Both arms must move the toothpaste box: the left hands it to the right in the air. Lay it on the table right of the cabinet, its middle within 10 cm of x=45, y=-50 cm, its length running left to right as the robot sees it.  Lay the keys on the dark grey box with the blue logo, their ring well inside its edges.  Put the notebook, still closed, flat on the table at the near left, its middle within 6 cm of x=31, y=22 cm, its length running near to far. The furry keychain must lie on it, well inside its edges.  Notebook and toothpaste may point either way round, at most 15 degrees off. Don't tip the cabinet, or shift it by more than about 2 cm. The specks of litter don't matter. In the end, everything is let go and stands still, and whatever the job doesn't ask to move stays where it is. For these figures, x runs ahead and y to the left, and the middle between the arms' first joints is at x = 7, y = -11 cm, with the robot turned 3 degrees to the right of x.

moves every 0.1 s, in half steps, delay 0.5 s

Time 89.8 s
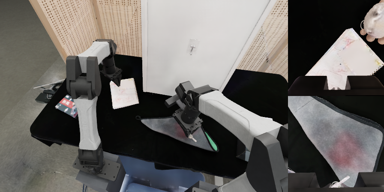C551 R550662322496600508585499552017 L467666400498600509559494581005

R580464471501488506490 L567518550508488492500
R578464472503488505490 L558522546507490494500
R576460474503488505490 L544520541505490495500
R575458479507486503490 L535518535505492497500
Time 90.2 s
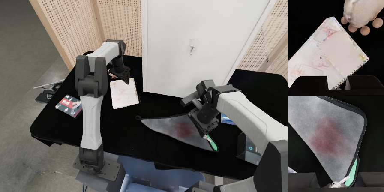C551 R565660321495600508586500552017 L480669407502599513555488583003

R576454483507486503490 L525510529505494497500
R576456485509486502490 L522502524506494499500
R577458486507488505490 L517496519506496499500
R575462485505488505490 L514492515506496499500
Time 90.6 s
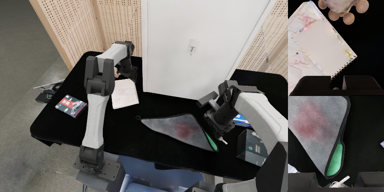C551 R579658317494600506586502551017 L489674413504599515552485584000

R571468486505488503490 L509490514
R569470486505488503490 L507490513
R565478487505488503490 L507490513
R561482490507490503490 L507492511
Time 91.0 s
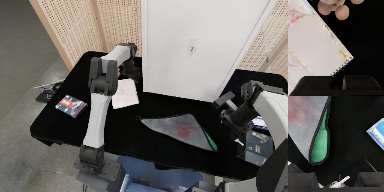C551 R594655315494600507586501552017 L492677416505599516550484585000

R537482493507490503490 L506494509
R526488496507490503490 L505498505
R521492501508492500490
R521496503508494500490
